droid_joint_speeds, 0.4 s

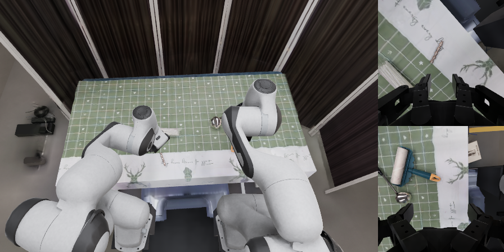R joints 0 -42 1 -152 -1 113 45, 336 -253 318, 3 -2 -100, -100 0 -3, 85. L joints -16 -32 -2 -168 -2 136 69, 305 156 179, 0 0 -100, -77 64 0, 35. Camera -115 -8 1215, 46 -1 -89, 2 -100 1

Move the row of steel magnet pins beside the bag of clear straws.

[0.00, 0.00, 0.00, 0.00, 0.00, 0.00, 0.00, 0.00, -0.13, 0.30, 0.01, -0.07, 0.01, 0.36, 0.23, 0.59]
